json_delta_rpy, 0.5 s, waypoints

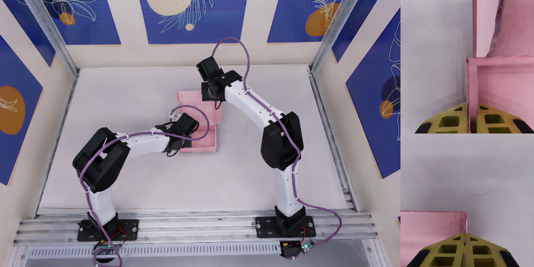R 475 -74 156, 57 0 -82, 0 -100 0, 0. L 351 66 30, 55 -3 -84, -1 -100 2, 6. Camera -179 -11 955, 51 -1 -86, -2 -100 0

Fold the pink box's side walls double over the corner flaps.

{"right": {"position": {"x": -10.1, "y": -3.7, "z": -8.3}, "rotation": {"roll": -0.3, "pitch": 2.9, "yaw": -0.5}}, "left": {"position": {"x": -1.6, "y": 0.7, "z": -2.9}, "rotation": {"roll": 0.2, "pitch": 0.4, "yaw": -0.3}, "grip": 0.00}}
